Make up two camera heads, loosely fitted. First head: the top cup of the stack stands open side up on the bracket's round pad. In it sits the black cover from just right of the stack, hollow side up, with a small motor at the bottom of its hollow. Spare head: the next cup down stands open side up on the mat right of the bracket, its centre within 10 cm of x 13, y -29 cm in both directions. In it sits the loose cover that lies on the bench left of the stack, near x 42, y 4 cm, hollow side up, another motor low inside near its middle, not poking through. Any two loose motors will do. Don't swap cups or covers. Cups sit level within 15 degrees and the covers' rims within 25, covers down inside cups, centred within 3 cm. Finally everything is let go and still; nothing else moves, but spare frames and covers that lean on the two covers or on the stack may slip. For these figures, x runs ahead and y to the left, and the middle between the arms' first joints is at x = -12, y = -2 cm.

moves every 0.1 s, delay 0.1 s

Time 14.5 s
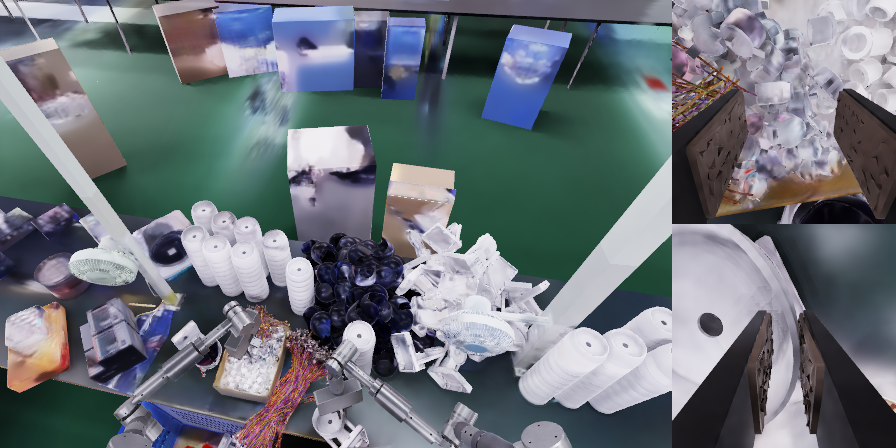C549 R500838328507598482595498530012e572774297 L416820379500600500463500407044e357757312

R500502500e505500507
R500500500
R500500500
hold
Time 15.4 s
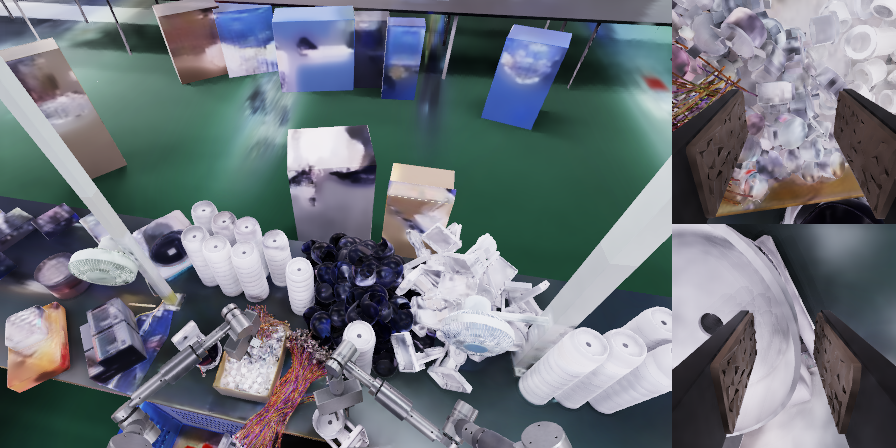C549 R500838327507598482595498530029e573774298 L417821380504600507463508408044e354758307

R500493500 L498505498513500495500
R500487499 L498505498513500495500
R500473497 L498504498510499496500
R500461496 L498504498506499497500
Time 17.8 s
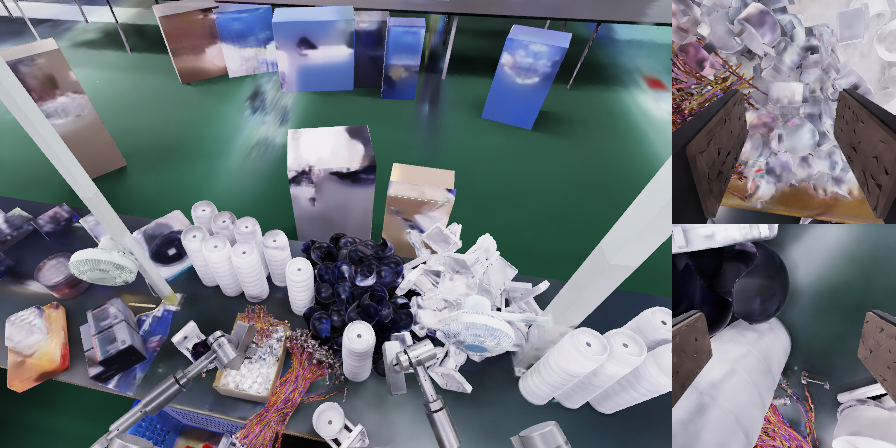C549 R540814357499597524504524403077e584780269 L416823380512596527465529411044e347761292

R500505507
hold
hold
hold
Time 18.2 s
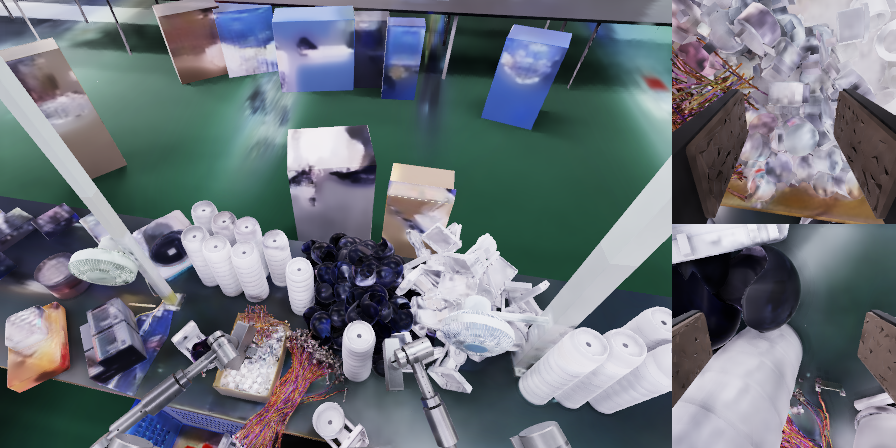C549 R540816358500597524502524403077e583780270 L416823380512596527465529411044e347761292

L500500500498501499494
L499500501496501497494
L498501502492500493500
L498500504488501490500
L498500505487501489500
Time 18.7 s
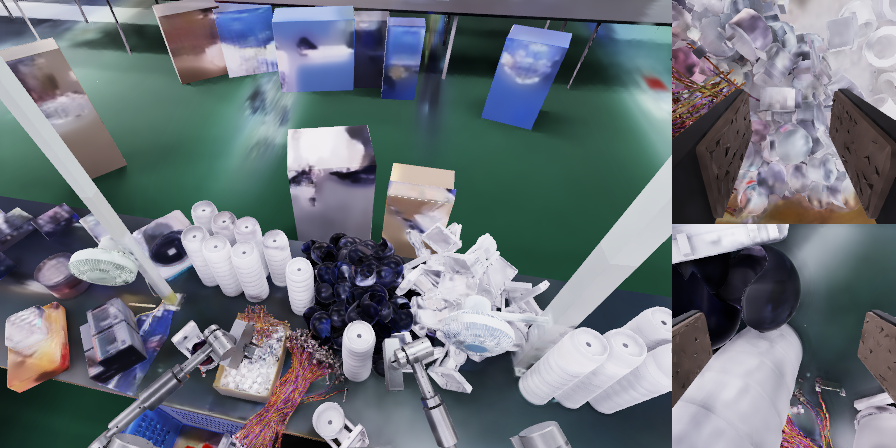C549 R540816358500597524502524403077e583780270 L416824379521597515466522408039e347760294

L498499505487501489500
L500502505490501492500
L502506504493501494500
L504508502497501496500
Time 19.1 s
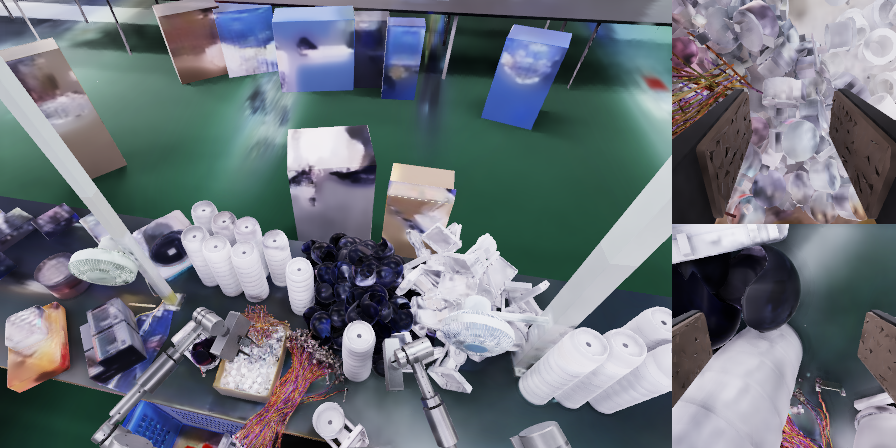C549 R540816358500597524502524403077e583780270 L414826381533595501467512406039e348759299

L505510500
L503505500
hold
hold
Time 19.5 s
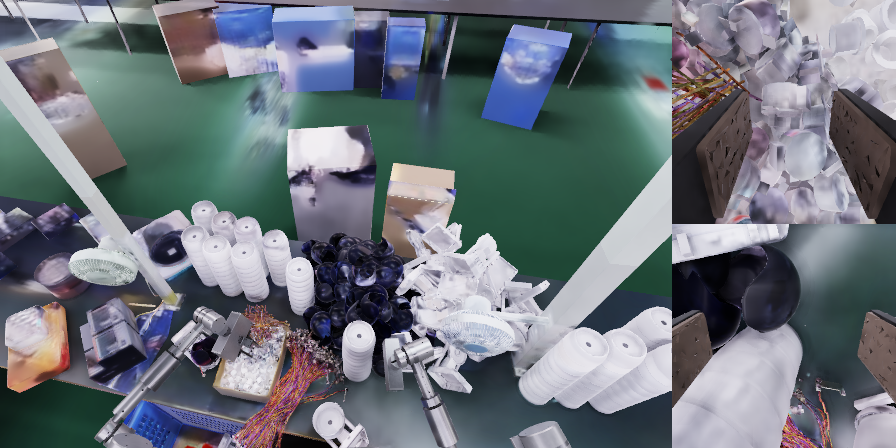C549 R540816358500597524502524403077e583780270 L415828382534594501467512406039e349759300

hold
hold
L502500500
L502500500
L502501500
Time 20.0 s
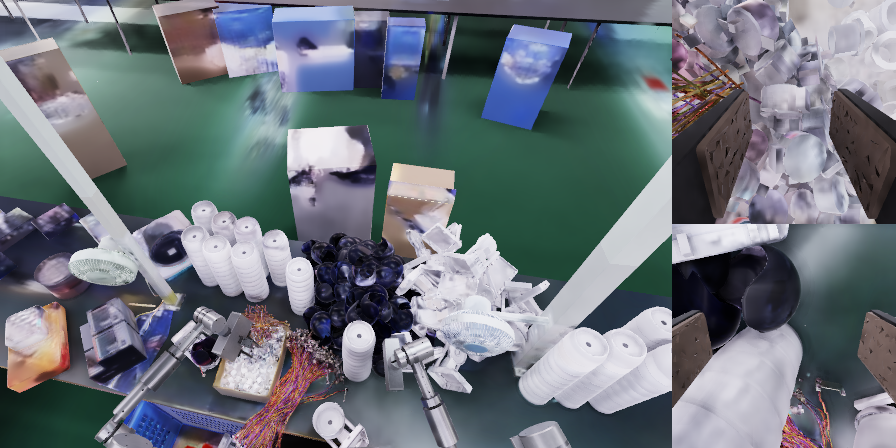C549 R540816358500597524502524403077e583780270 L416828382534594500467512406039e349759300

L502501501
L502501501
L502501500
L502501500
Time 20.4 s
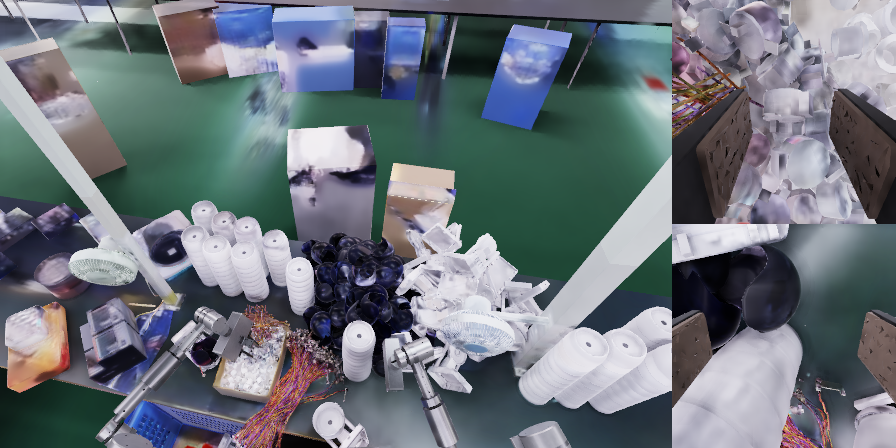C549 R540816358500597524502524403077e583780270 L416829382534594500467512406039e350759300

L503501500
L502501500
L501502500
L501502501
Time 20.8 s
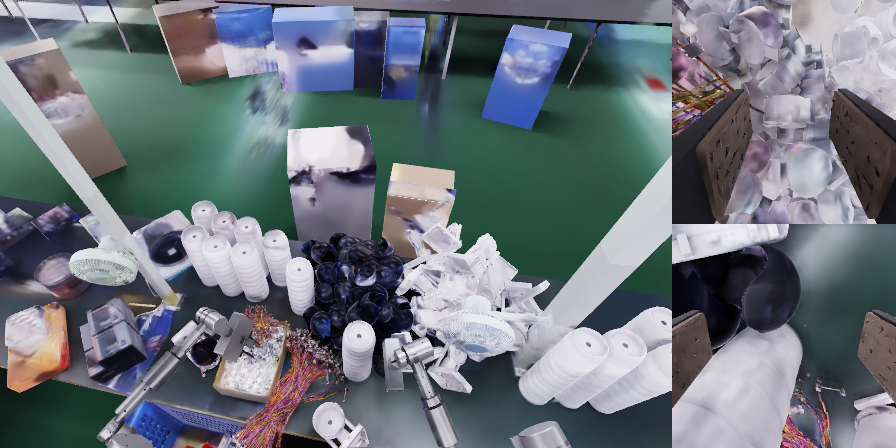C549 R540816358500597524502524403077e583780270 L417829382534594500467512406039e350760300

hold
L501501500
L501502500
L501503500
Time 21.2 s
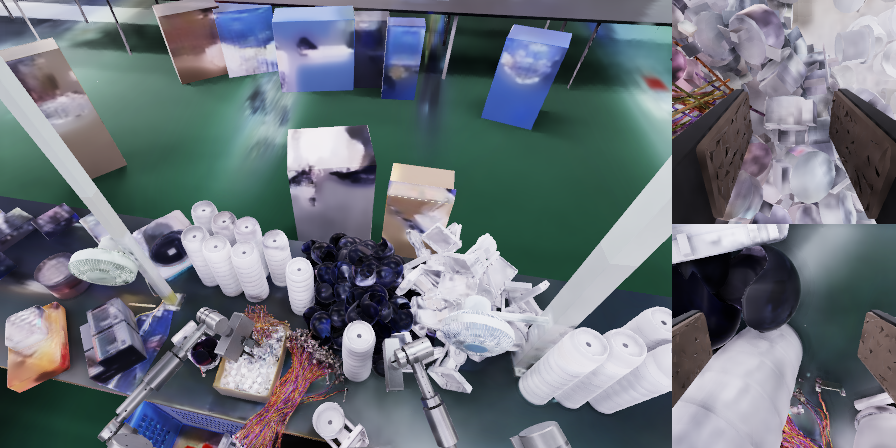C549 R540816358500597524502524403077e583780270 L417830382534594500467512406039e351760300

L501502500
L501502500
L501502500
L501502500
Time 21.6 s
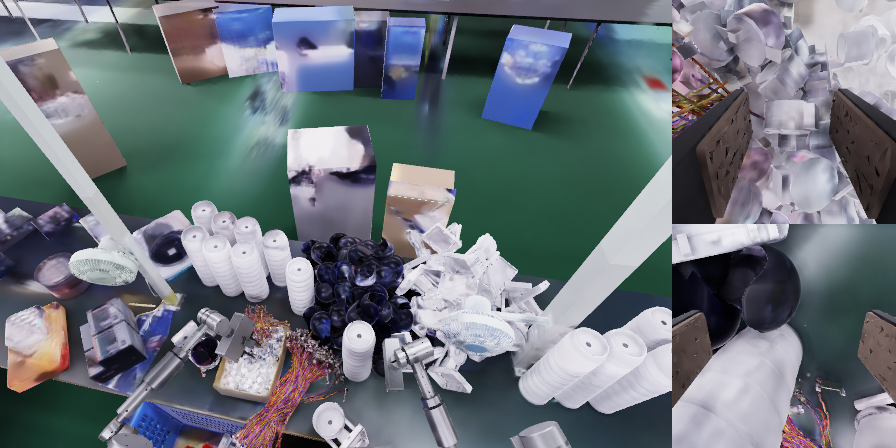C549 R540816358500597524502524403077e583780270 L418831382534594500467512406039e351760301

hold
hold
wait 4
L500500500500500500495
L500500500500500500495
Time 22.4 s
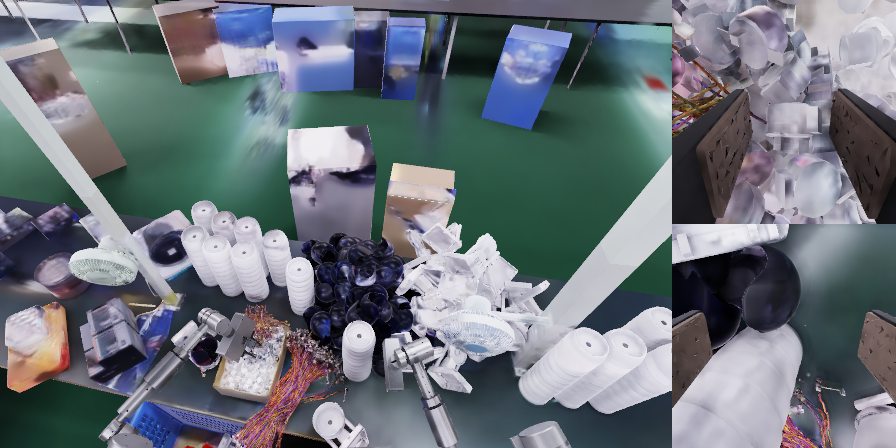C549 R540816358500597524502524403077e583780270 L418831382535594500467512406037e351760301

L500500500500500500490
L500500500500500500495
L500500500500500500490
L500500500500500500495
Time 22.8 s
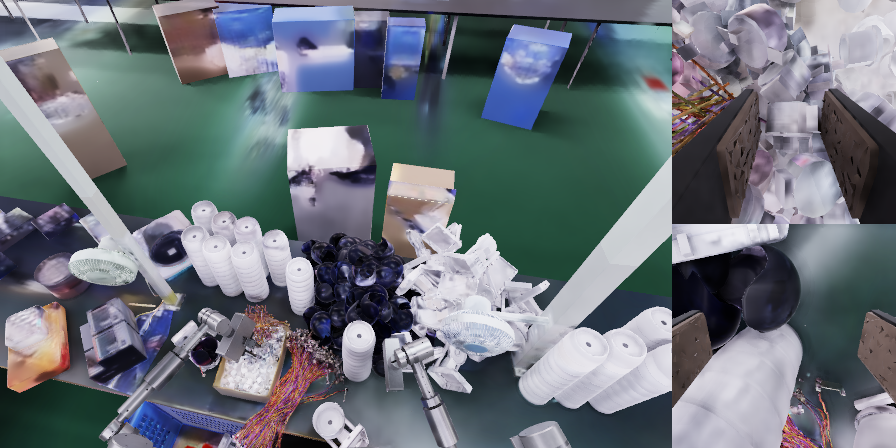C549 R540816358500597524502524403077e583780270 L418831382534594501467512406024e351760301

L500500500500500500490
L500500500500500500495
L500500500500500500490
L500500500500500500495
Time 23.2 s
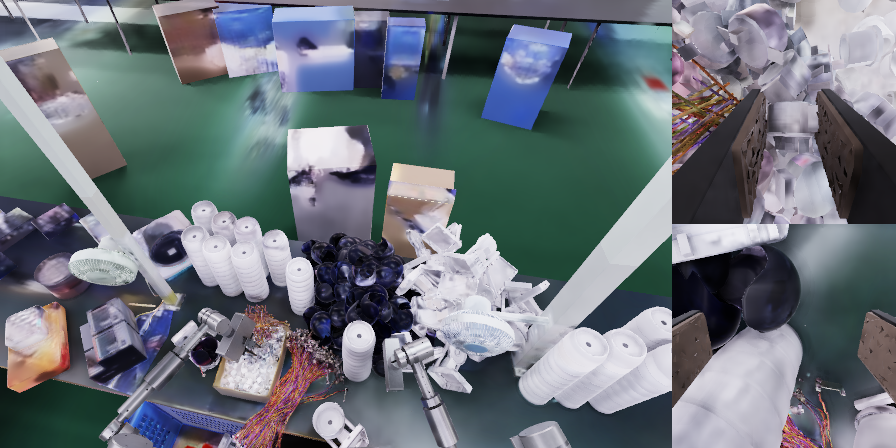C549 R540816358500597524502524403077e583780270 L418831382534594501467513406023e351760301

L500500499500500500495
L500500500500500500495
L500500500500500500505
hold
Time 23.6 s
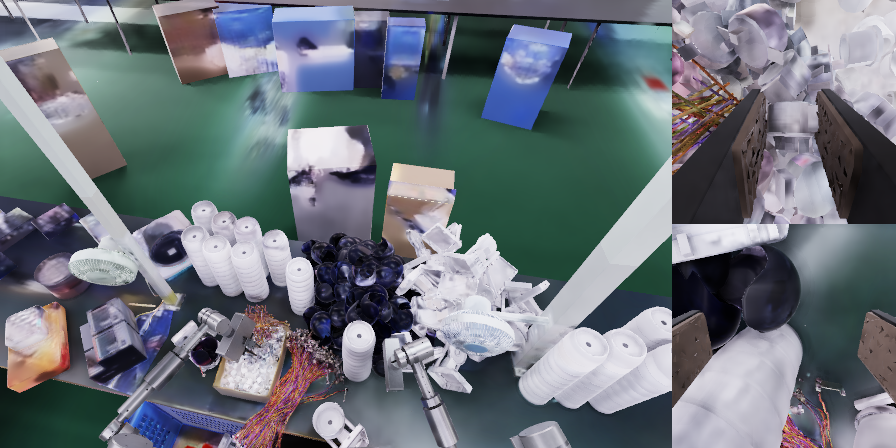C549 R540816358500597524502524403077e583780270 L418831382534594501467513406023e351760301

hold
L499497500
L499493499
L499486498
L499481498
L498475497
L499469495
